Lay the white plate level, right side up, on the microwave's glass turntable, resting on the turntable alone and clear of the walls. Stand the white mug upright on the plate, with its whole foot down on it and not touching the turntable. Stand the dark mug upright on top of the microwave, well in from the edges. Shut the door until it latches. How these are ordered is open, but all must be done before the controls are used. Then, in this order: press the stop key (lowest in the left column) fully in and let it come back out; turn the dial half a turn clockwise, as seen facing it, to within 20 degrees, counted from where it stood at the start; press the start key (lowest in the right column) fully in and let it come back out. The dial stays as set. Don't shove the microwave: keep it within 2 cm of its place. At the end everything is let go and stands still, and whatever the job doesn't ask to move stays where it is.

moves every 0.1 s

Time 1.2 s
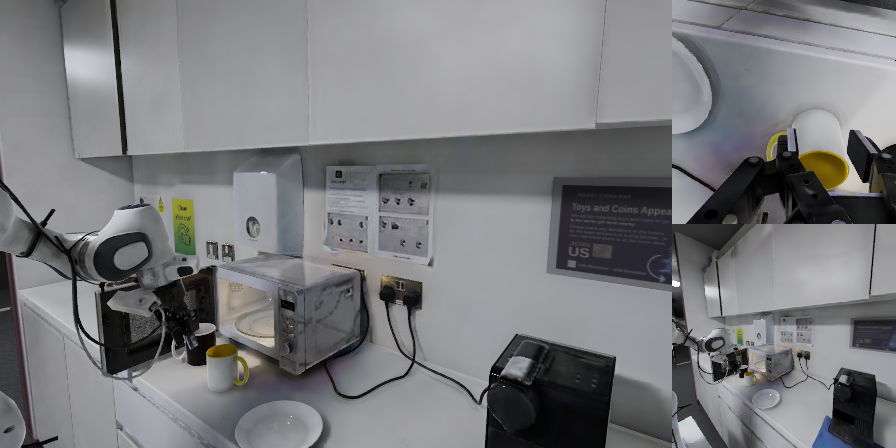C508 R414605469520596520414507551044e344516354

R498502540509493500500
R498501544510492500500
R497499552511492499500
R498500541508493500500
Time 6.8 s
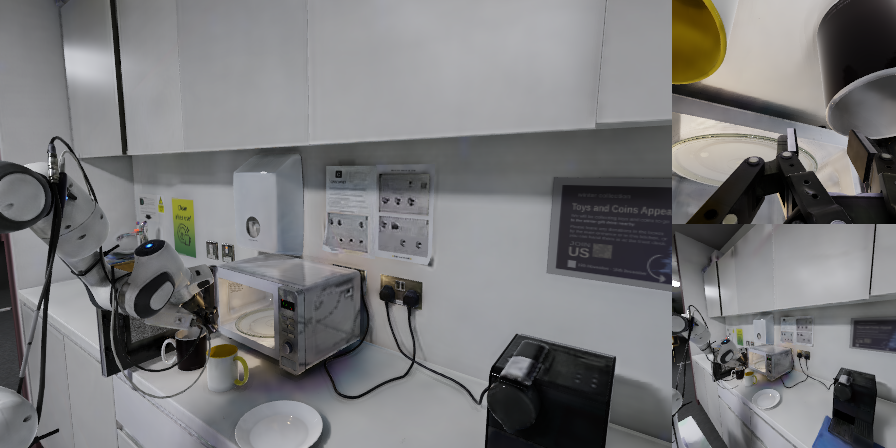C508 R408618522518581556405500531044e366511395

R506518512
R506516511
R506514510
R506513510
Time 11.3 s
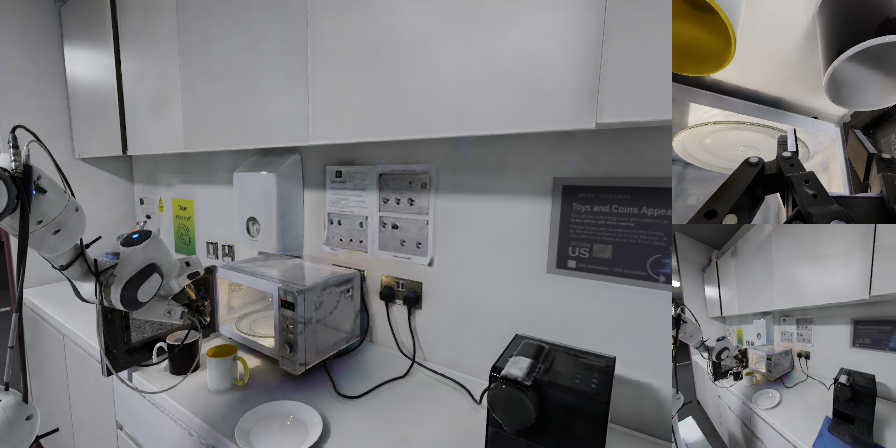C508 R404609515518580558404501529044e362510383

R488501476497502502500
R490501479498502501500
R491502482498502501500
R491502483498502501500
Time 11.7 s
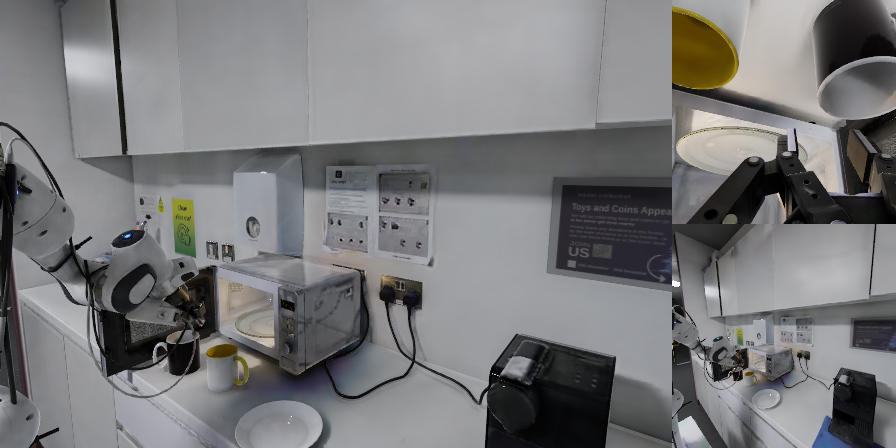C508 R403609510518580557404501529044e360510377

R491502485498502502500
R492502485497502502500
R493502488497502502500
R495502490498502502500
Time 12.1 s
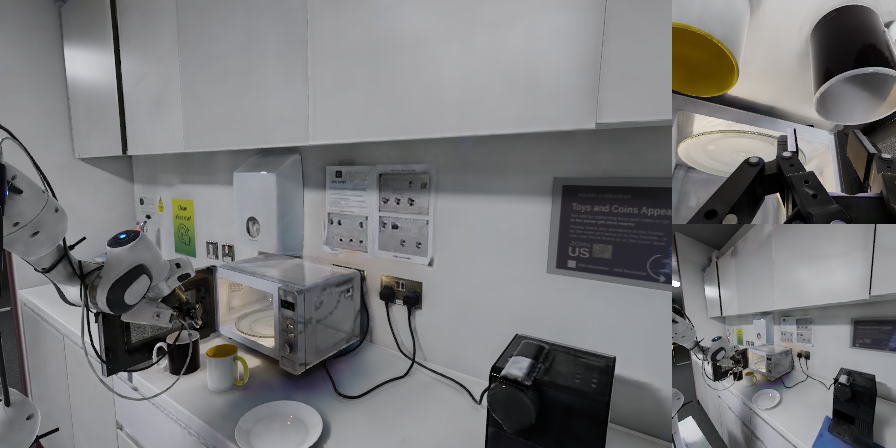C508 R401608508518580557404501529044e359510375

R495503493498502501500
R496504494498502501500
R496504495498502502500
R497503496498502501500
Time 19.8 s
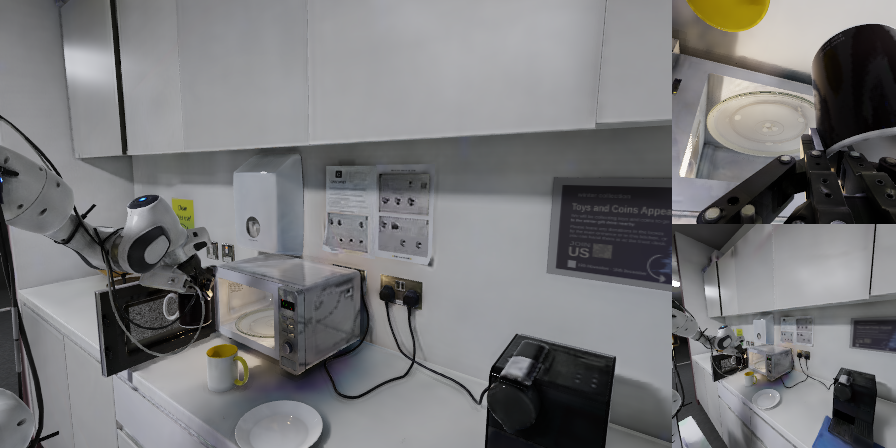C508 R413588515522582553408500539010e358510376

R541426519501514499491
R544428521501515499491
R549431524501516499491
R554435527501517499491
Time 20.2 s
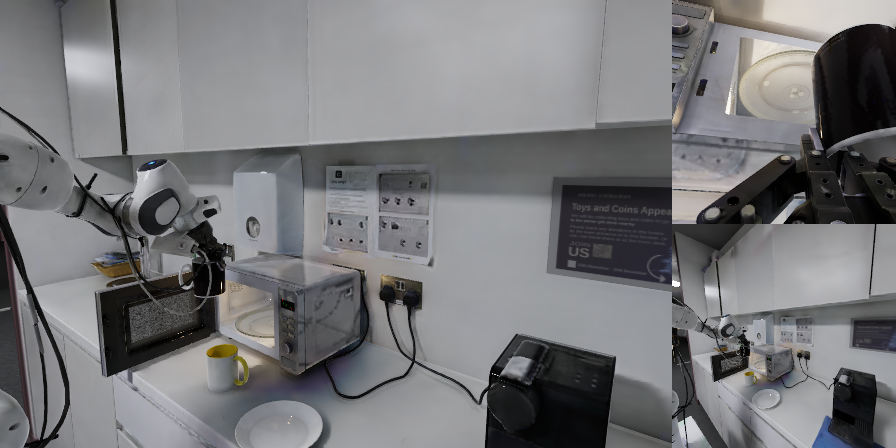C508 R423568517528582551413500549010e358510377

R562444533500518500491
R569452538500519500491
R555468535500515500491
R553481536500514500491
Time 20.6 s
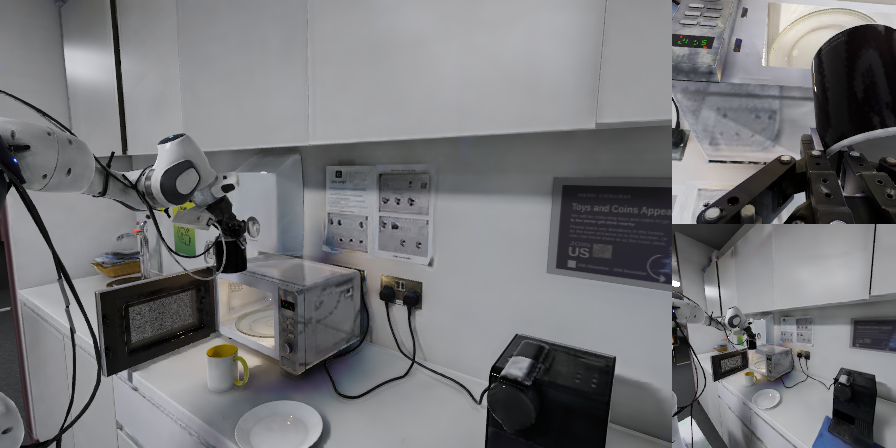C508 R437555522534582546420500560010e363510385

R551489535501513499491
R554490535501514499491
R545491529501512499491
R546493530501513499491
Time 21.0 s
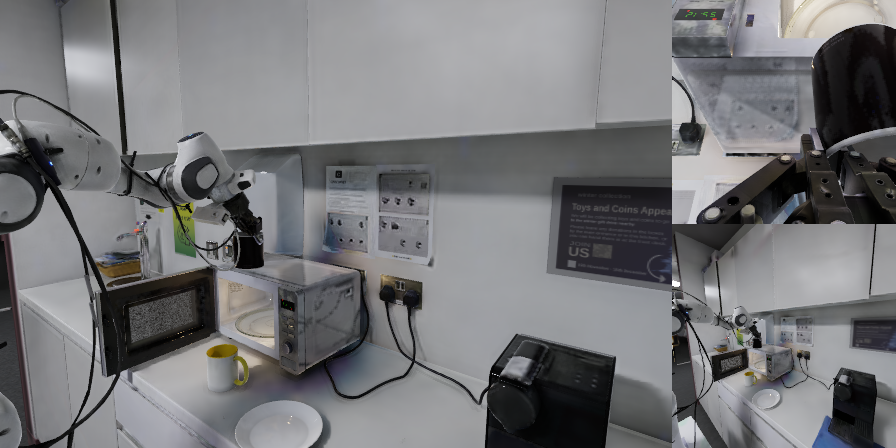C508 R448554528538582542425500566010e369511395

R549495530501513499491
R554496532501514499491
R546496528501512499491
R548500529502512499491
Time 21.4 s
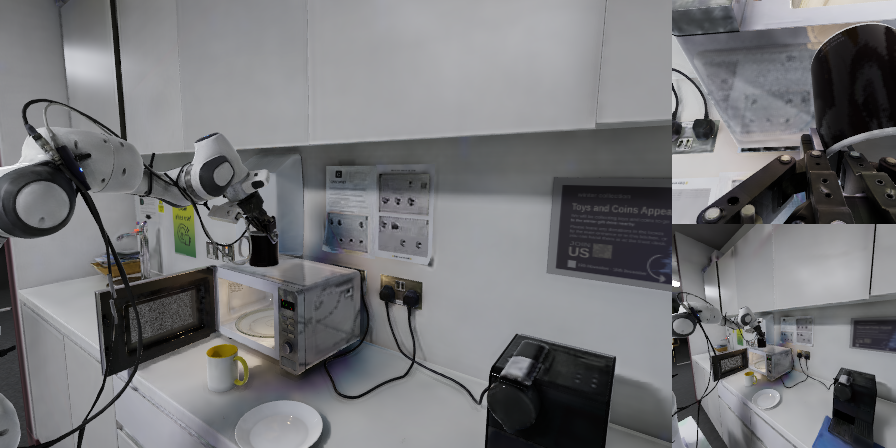C508 R458554533541583539431500572010e375514403

R547503529502512498491
R547503528502512498491
R540502524501510498491
R533505522502508498491
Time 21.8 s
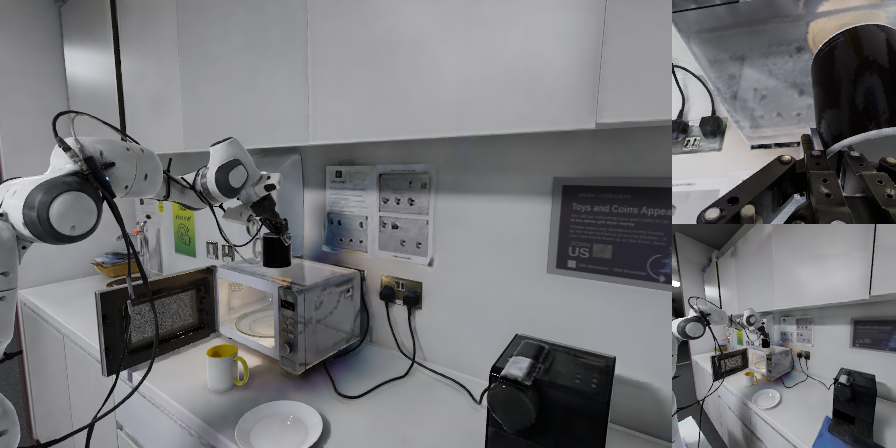C508 R466557538543583536436500577010e381518410

R527507519502507498491
R523509517502506498491
R521508515502506498491
R520506514502505497491
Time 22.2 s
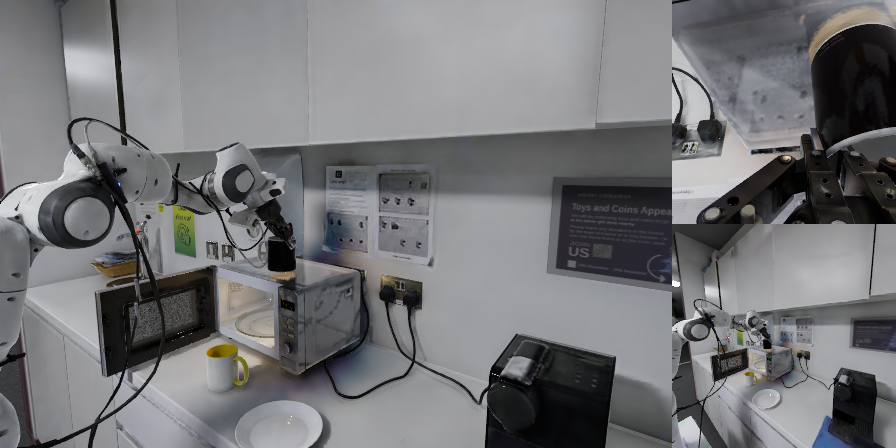C508 R469561540543583535437500578010e383520413

R519503512502505497491
R517502511502505497491
R516503511503505497491
R515504510503504497491
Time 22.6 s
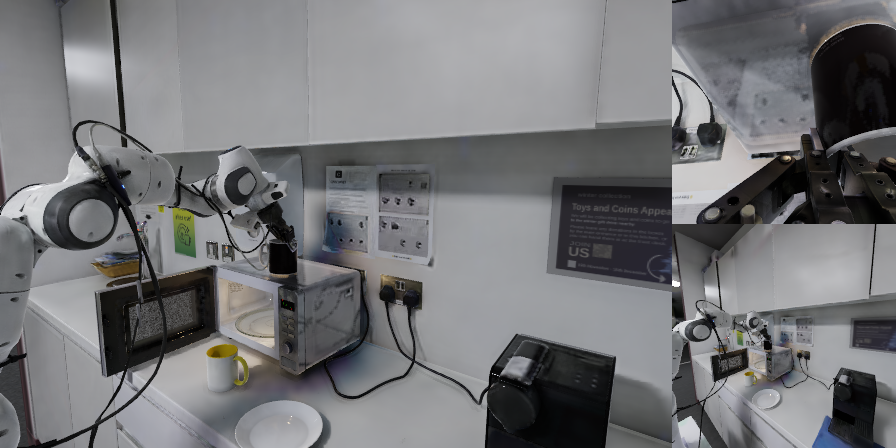C508 R470563541543584534437500578010e384520414

R515504510503504497491
R515502510503504496491
R515502510503504496491
R515502510503504496491
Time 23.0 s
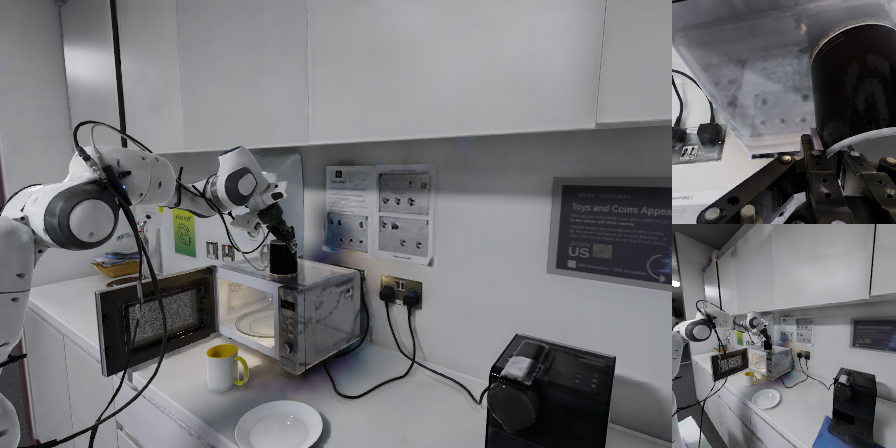C508 R470563541543584534437501578010e384521415

R514502510503504497491
R514502510503504497491
R512502509503503497491
R509502508502502498491
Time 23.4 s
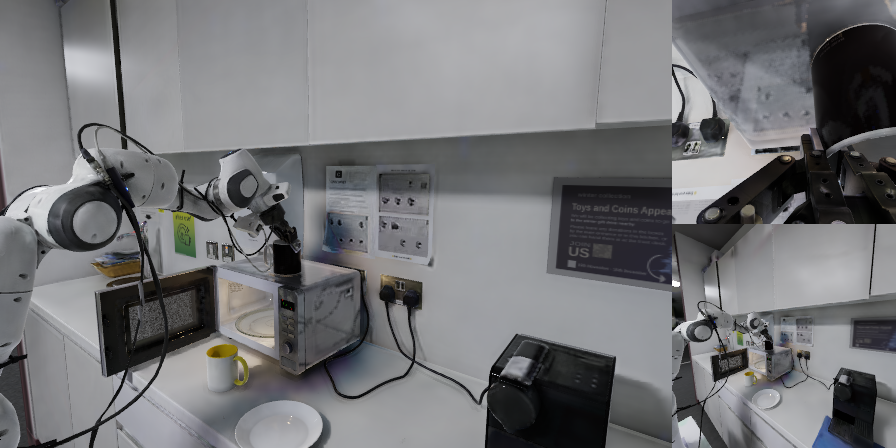C508 R473563543546582535439500580010e385521416

R505501505
R502501503
hold
hold
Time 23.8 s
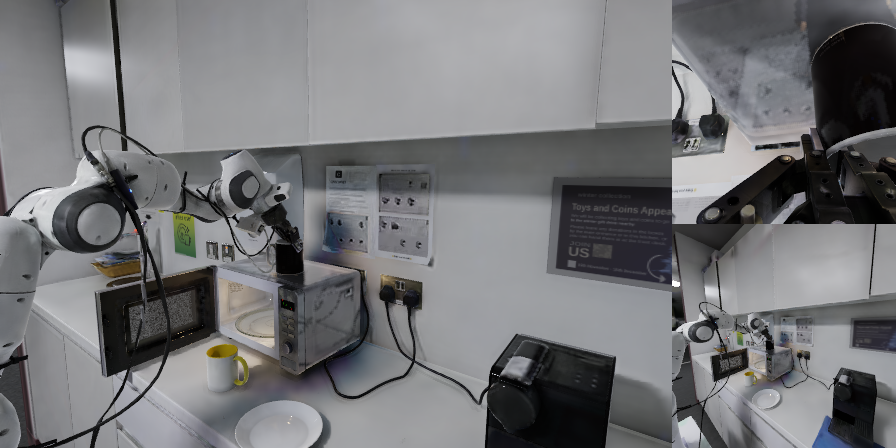C508 R474563544547581535440500580010e386522417

R499501499
R498501499
R498501499
R498501499
R498501499
R499501499
R499501498
R499501499
R499501499
R499501499
R499501498
R499501499
R499501499
R499501499
R499501498500500501514
R499501498
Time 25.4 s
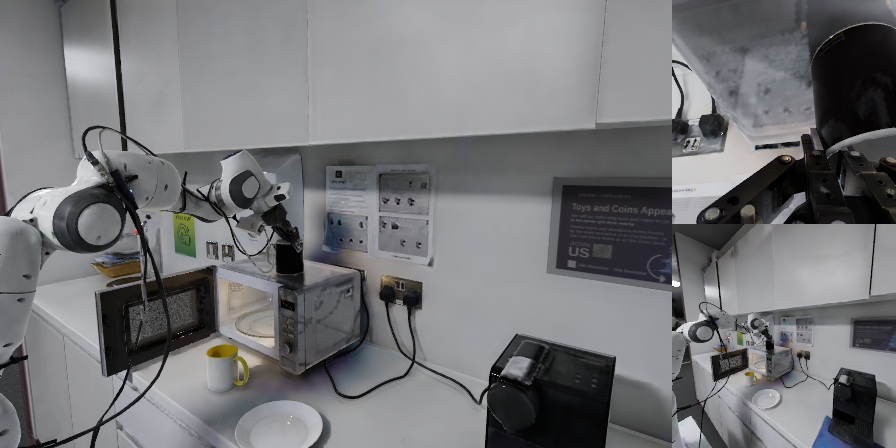C508 R474563544547581535440500580014e386522417

R498499498500500501521
R497497498500500501512
R492480493500500501505
R486464488
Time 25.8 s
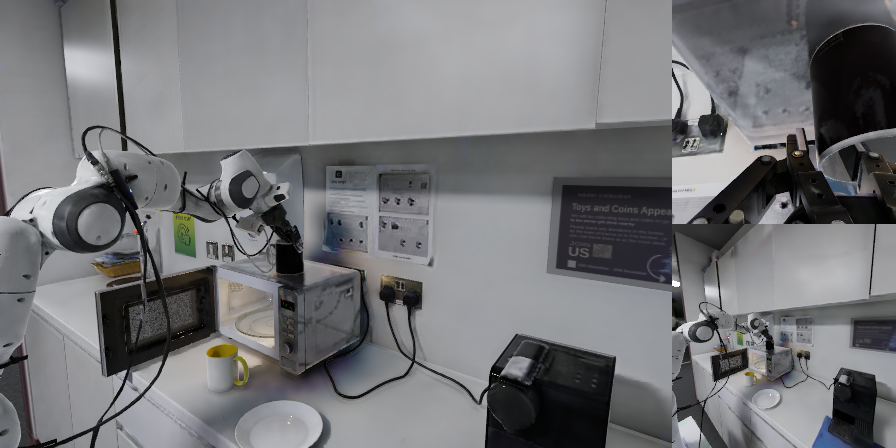C508 R473562544547581535440500580031e385522416

R478452481499501502500
R470446475499502504500
R464463469498504508506
R462483465497506511506
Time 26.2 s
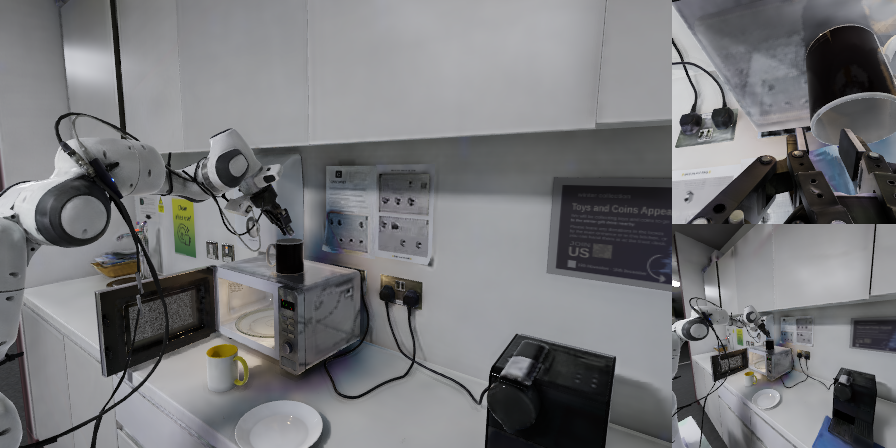C508 R466550538545583532442499582034e382519412

R462501463496508513500
R470509470496507511500
R470517471496507511500
R468522470496507511500
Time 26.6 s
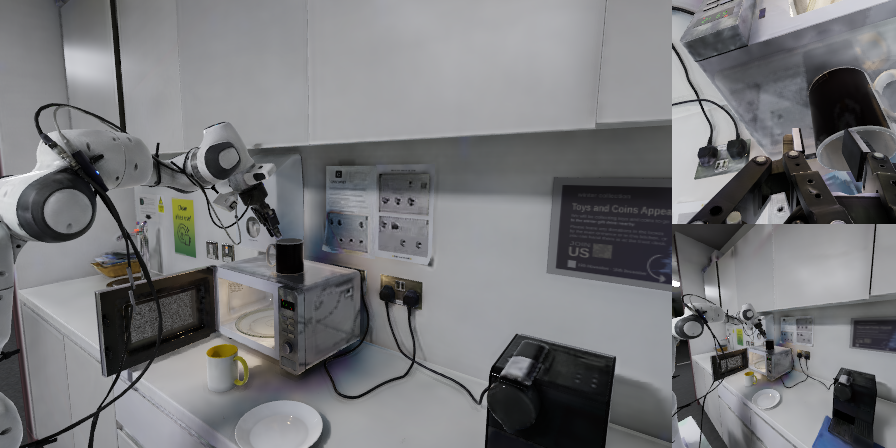C508 R458552530538589526449497586036e378516408

R464526468496508512500
R469520472497506510500
R470523472497506509500
R470527473497506509500
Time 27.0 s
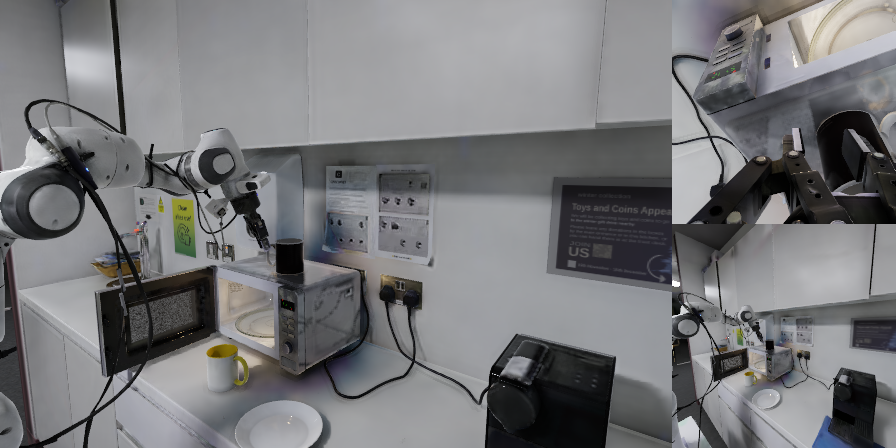C508 R451559524532593520455496589036e376514404

R468533472497507509500
R472527477498506507500
R472529477498505507500
R472531478498505507500
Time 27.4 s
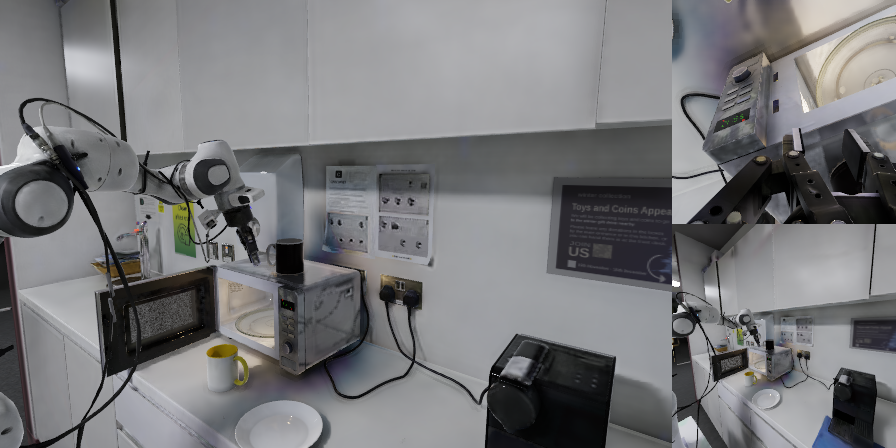C508 R445569518526595514461497592036e373513401

R472535478498505507500
R476528482499504505500
R477529484500504505500
R477531486500505505500
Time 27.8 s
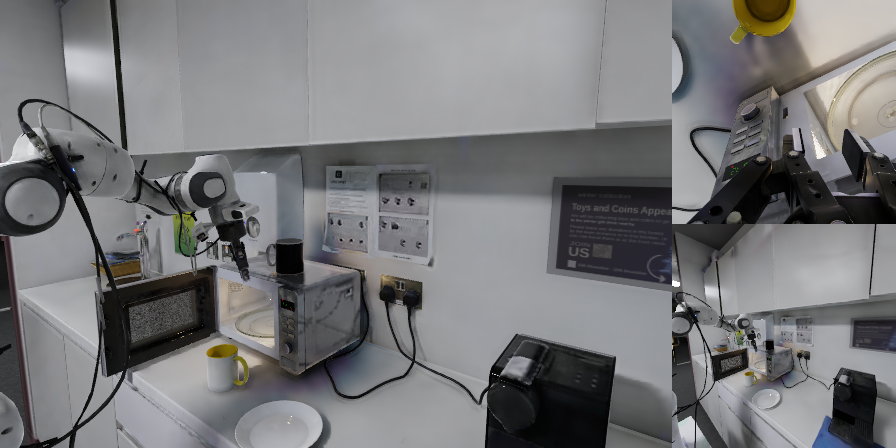C508 R439580513521597509465499594036e372512399

R476536485500505505500
R479529488501504504500
R479531488501504504500
R478532488501505504500
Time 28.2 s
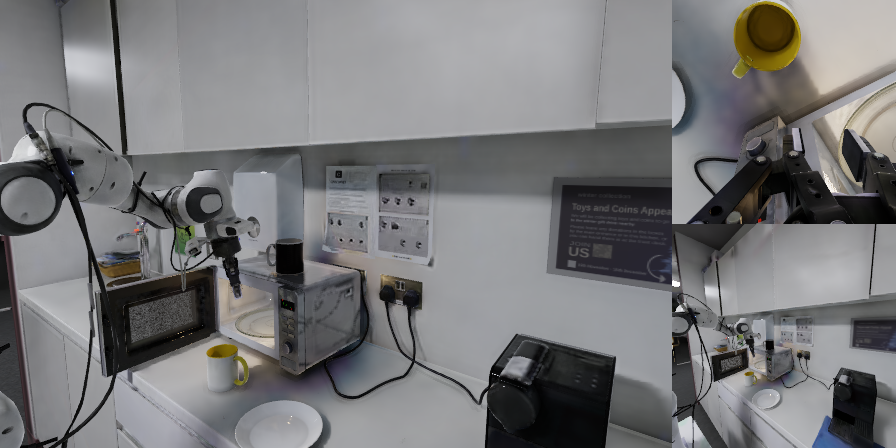C508 R433590510517598505469500595036e371512398

R477534487501505504500
R480528489501504503500
R481525490501504503500
R483520491501503503500
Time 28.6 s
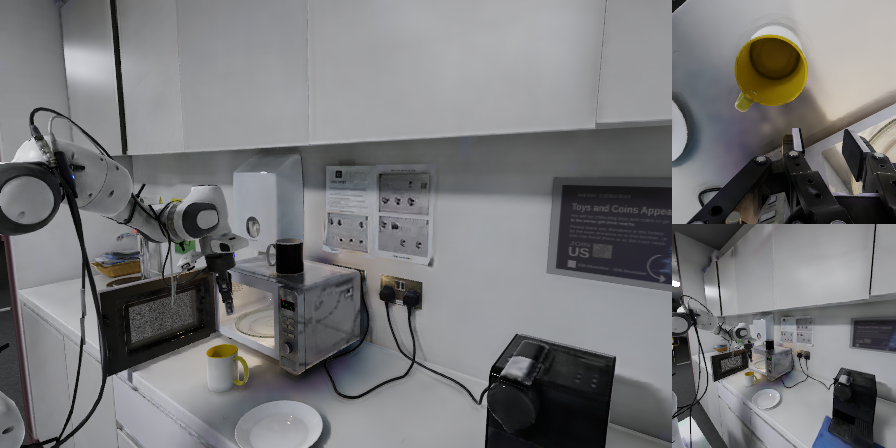C508 R429601507514599502473502596036e370512398

R485517492502503503500
R487514493502503502500
R488511494502503502500
R489508496502502501500
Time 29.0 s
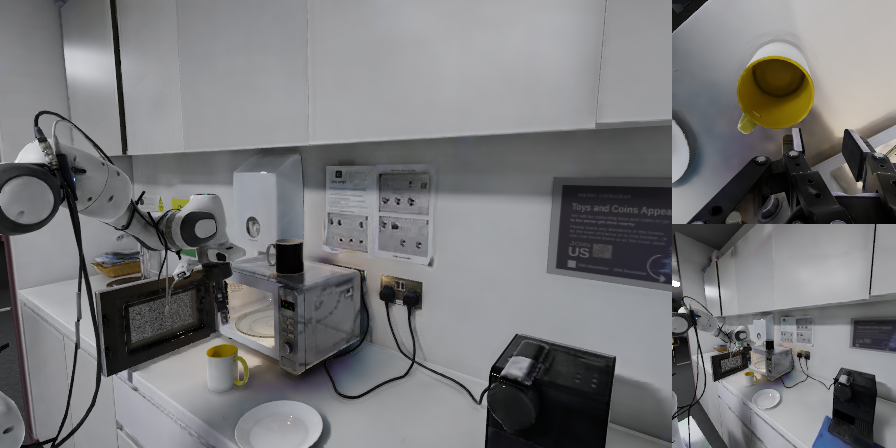C508 R426606505511599500475503597036e370512398

R490506497502502501500
R491505497503502501500
R491505498503502501500
R491505498503502501500
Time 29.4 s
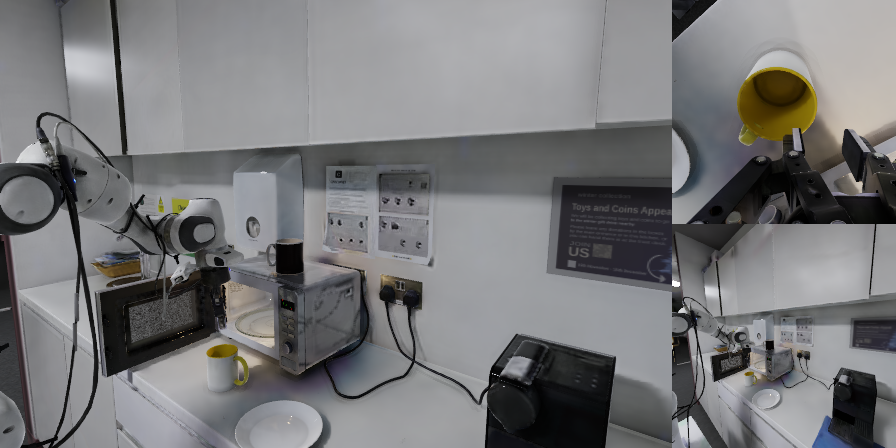C508 R425609504511599500476503597036e370512398

R492503498503501501500
R493500499
R495498500
R495496500
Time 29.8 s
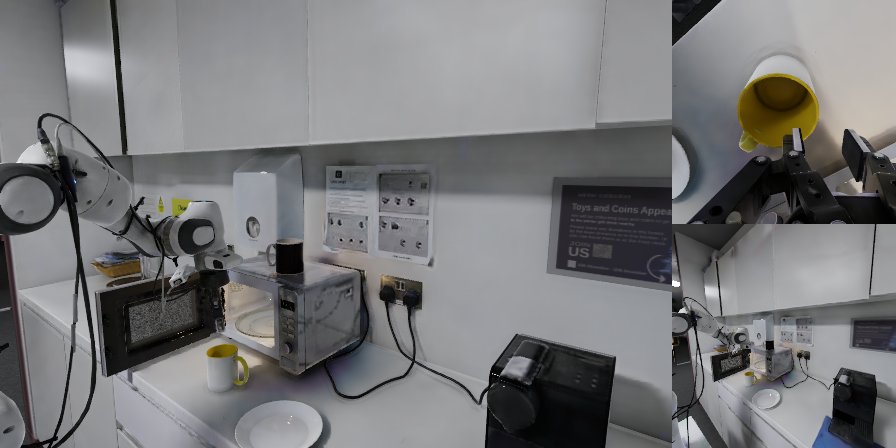C508 R424610503510600500476503597036e370512398

R495496500
R496497499
R498498499
hold
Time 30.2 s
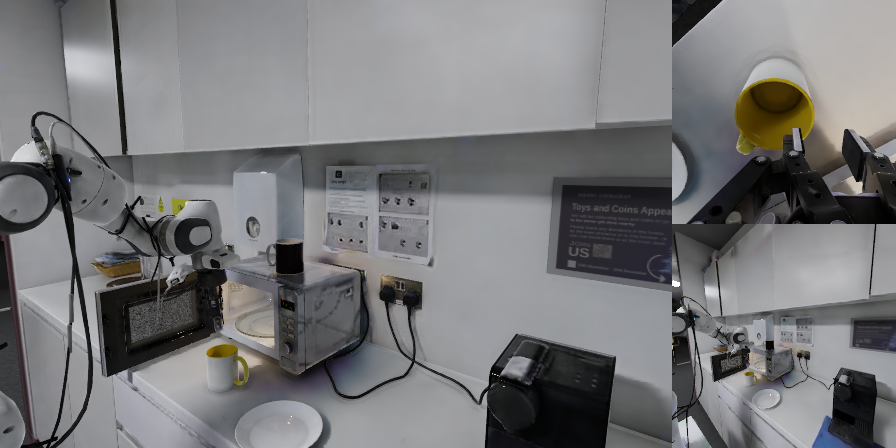C508 R422609503510599502476500597036e369511396

hold
R502501500
hold
hold
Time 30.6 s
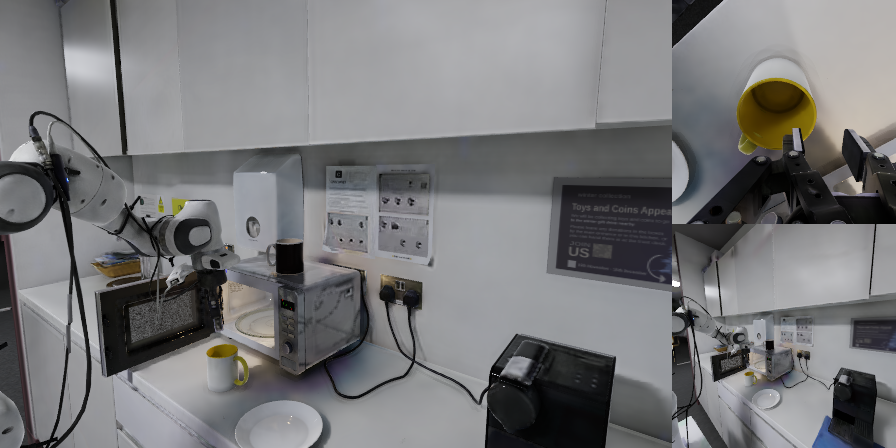C508 R423609503510599502477500597036e368511396

hold
hold
hold
hold
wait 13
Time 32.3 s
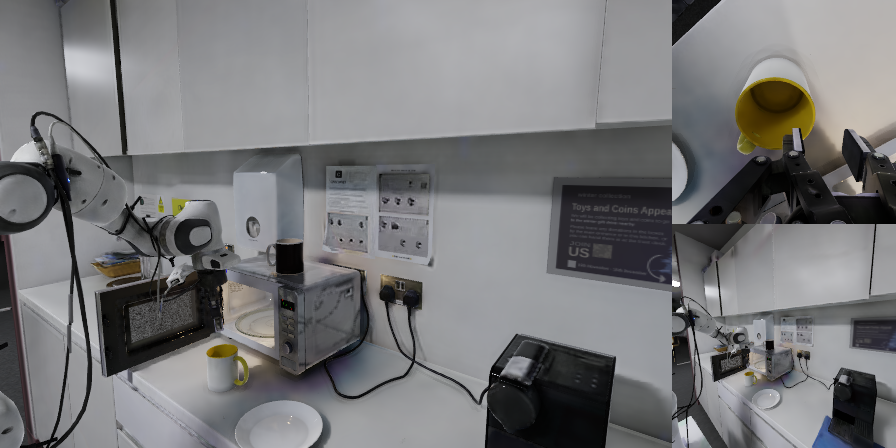C508 R423610503510599502477500597036e369512396

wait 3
R501507500
R501514500
R502525500
R503533500
R502528498
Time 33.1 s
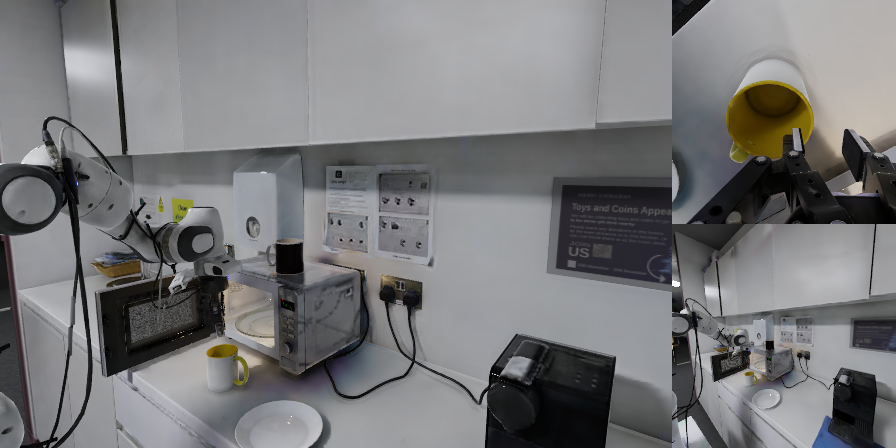C508 R423615505509600502477500597036e370512399

R502527497
R503523496
R503521495
R502515494
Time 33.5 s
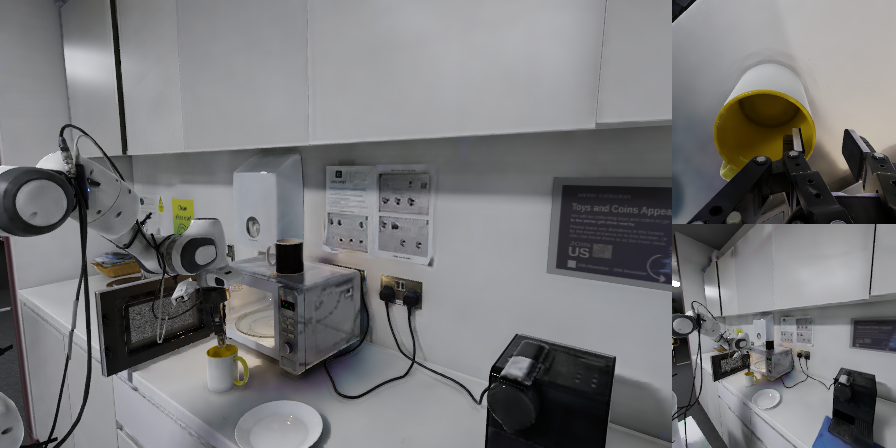C508 R423622505508600502477500597036e372513402

R502513494
R502512494
R502511494
R503512494
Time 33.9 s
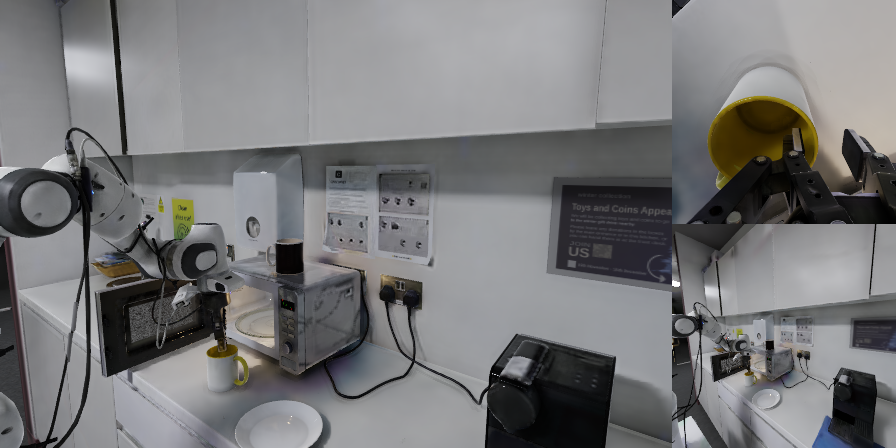C508 R423625505508600503476499597036e373514403

R503512494
R503512494
R503511494
R503508494
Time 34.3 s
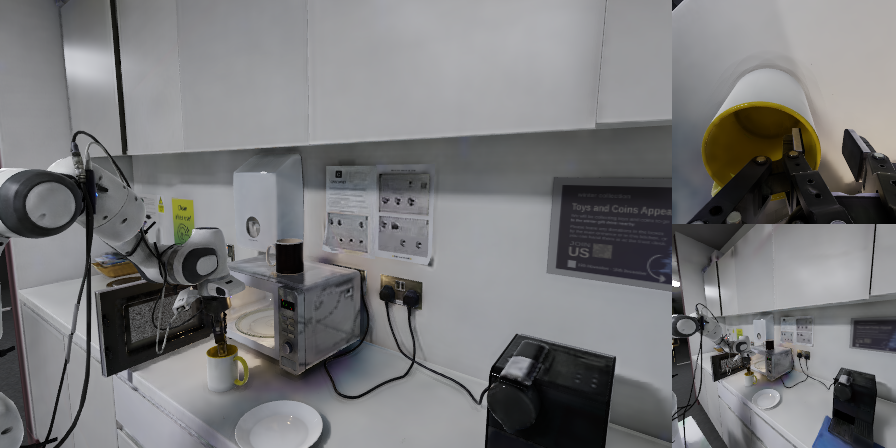C508 R423628505507600503476499597036e374514404

R503505494
R503503494499501497500
R503501494499501497500
R502501494
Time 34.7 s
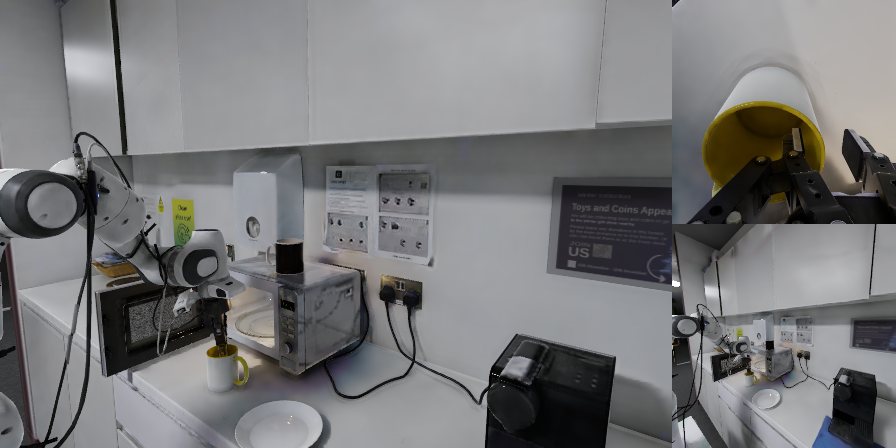C508 R424629505508600502476500597036e374514404

R501500495
R500499496
R499498497
R499497498
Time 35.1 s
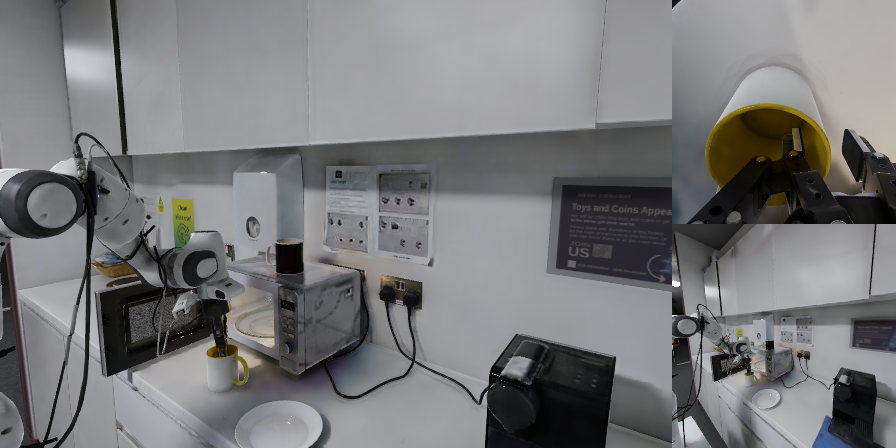C508 R424630504510600502477501597036e374514404

R499497499
R499497499
hold
hold
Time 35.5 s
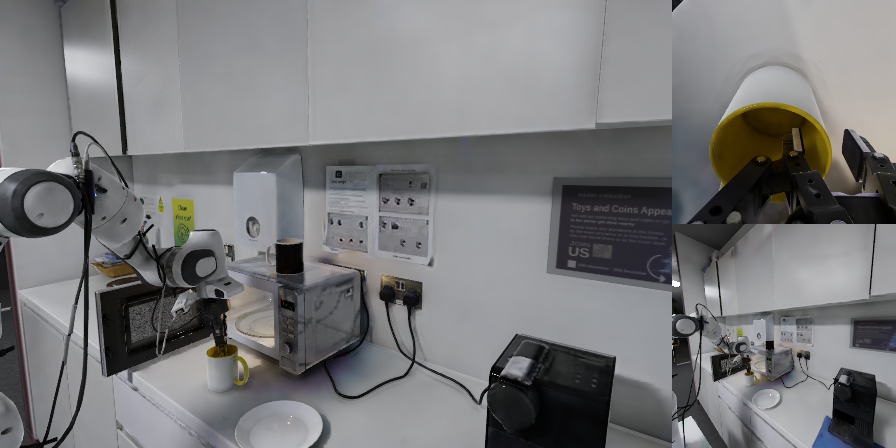C508 R424629504510599502477500597036e374514403

hold
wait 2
R499501501500500500492
R499500501500500500492
R499500501500500500474
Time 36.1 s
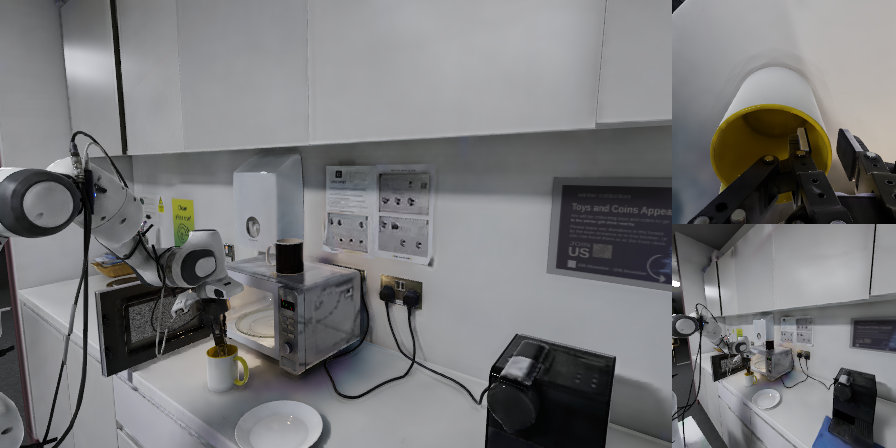C508 R424629504510599502477500597027e373514403

R500500500500500500481
R500499500500500500475
R501499500500500500485
R500492500500500500493
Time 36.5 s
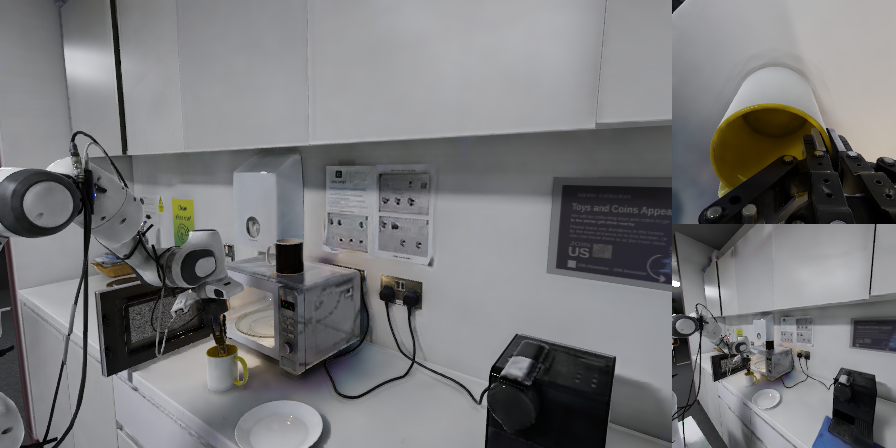C508 R424629504510599502477500597007e373514403

R500485500500500501494
R500470500500500501494
R500454500
R508449490500495501494
R516450481500490501494
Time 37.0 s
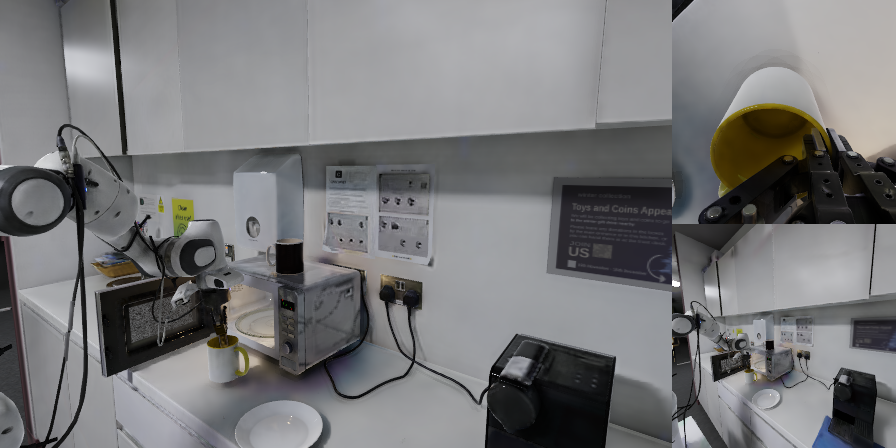C508 R426620503512599502476501597007e372513400

R523466470500487502494
R528482463499487503494
R528495460499487503494
R519500468499489503494
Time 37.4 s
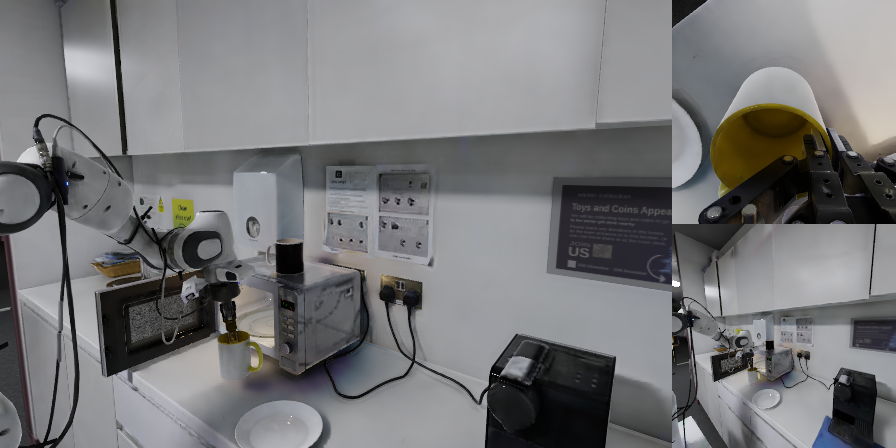C508 R435616493511599502467502594007e370511394

R518500469500490503494
R519497470502490502494
R524495467502490502494
R520493474503492501494
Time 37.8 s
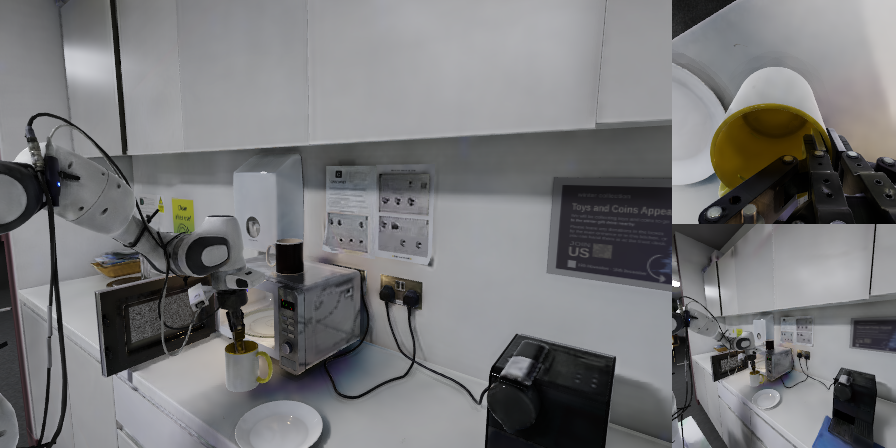C508 R442617483509600501461503592007e370511391

R522493473503492501494
R522493472503492500494
R525493468503492500494
R521493475504493500494
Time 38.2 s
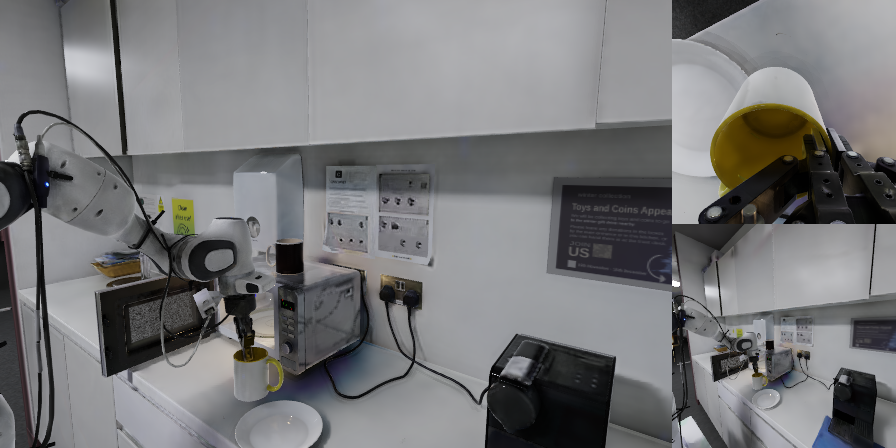C508 R449617473509600501456503590007e369510388

R522493474504493500494
R523493473504493501494
R526493470503493501494
R523492475503493500494
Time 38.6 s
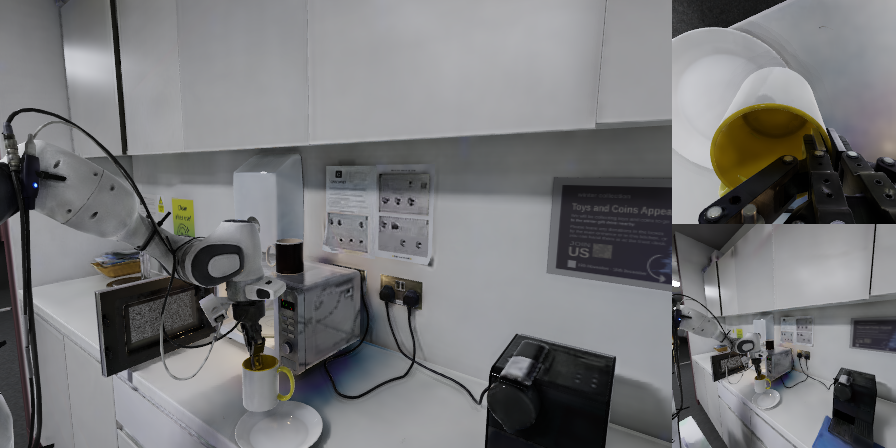C508 R455618465509600502453503588007e369510386

R520492479503494500494
R517492483503494500494
R515492486503494500494
R513493488503494500494
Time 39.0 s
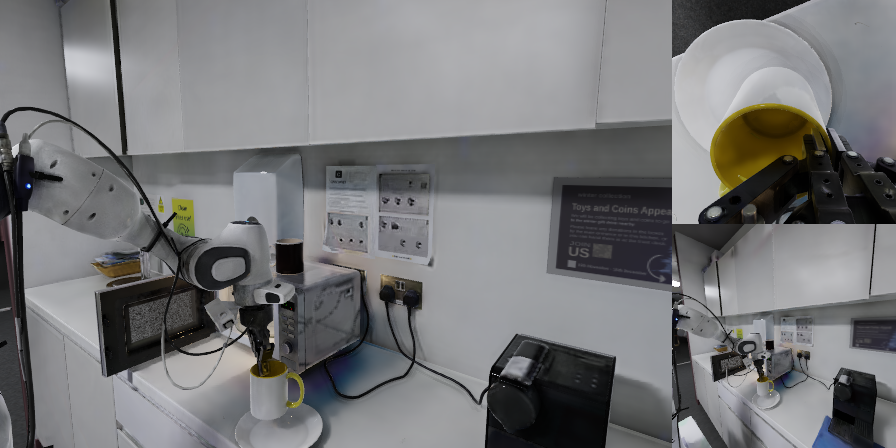C508 R461617457508600502450503587007e370510384

R512493490503495500494
R510493493504495500494
R509492495504496500494
R508492495504496499494
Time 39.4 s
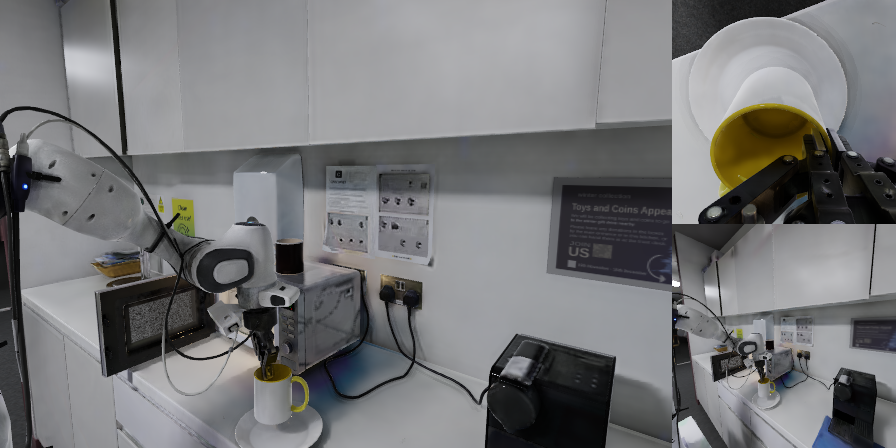C508 R464618454508600502449502586007e370510384

R508492496503496499494
R508492496503496499494
R507492497503496499494
R506492499503496499494
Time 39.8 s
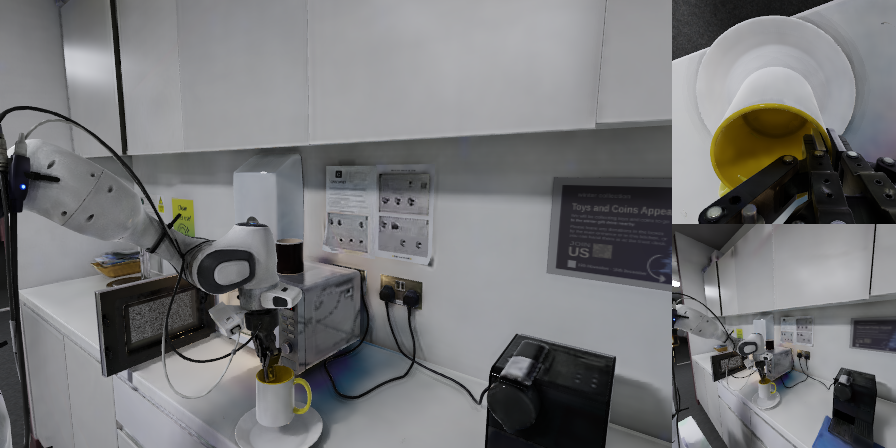C508 R465618452508600502448502586007e370510384

R505492501503497499494
R504492502503497499494
R504492502503497499494
R504492502503497499494
